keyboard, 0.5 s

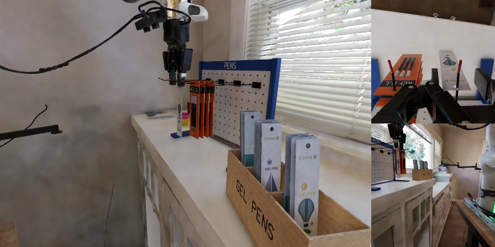R -27 46 622, 0 100 -1, -51 0 86, 50. Camera 272, 0 27 96, 100 0 0

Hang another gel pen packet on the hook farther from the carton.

> d6 r49 s13 q2 z21
